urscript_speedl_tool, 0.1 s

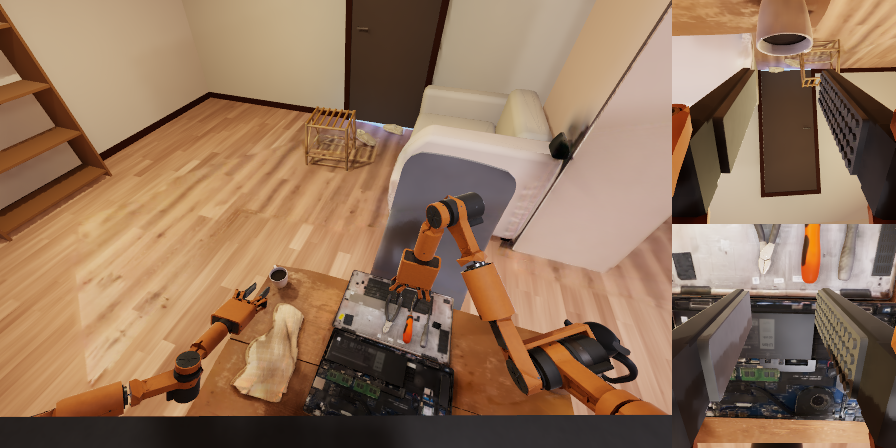R 188 704 413, -1 100 2, 95 2 -31, 36. L -242 794 510, 23 47 85, -96 -6 29, 37. Base. Camera 928, 0 70 71, 100 0 0

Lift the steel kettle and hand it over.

speedl(in_tool([-0.008, 0.164, -0.124, 0.08, 0.11, -0.60]), a=5) # right
rq_move(123) # right
speedl(in_tool([0.000, 0.000, 0.000, 0.00, 0.00, 0.00]), a=5) # left
rq_move(120) # left
set_base([0.000, 0.000, 0.00])
